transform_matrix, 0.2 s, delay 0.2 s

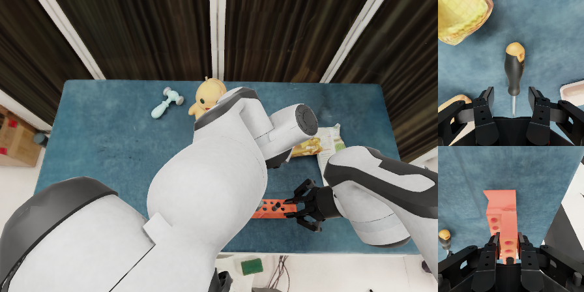R 331 -198 101, -3 57 -82, -100 -5 0, 22. L 511 -43 57, 14 40 -90, -95 32 0, 48. Camera 194 -9 831, 39 2 -92, 6 -100 0
right matrix: 0.043 -0.999 -0.026 0.331 -0.817 -0.050 0.574 -0.198 -0.575 -0.003 -0.818 0.101; gripper: 0.022
left matrix: -0.292 -0.946 0.138 0.511 -0.855 0.323 0.405 -0.043 -0.428 0.000 -0.904 0.057; gripper: 0.048

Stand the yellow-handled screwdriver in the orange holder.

right matrix: 0.035 -0.999 -0.032 0.329 -0.817 -0.047 0.574 -0.199 -0.575 0.006 -0.818 0.100; gripper: 0.000
left matrix: -0.294 -0.946 0.138 0.509 -0.855 0.325 0.403 -0.041 -0.426 0.001 -0.905 0.056
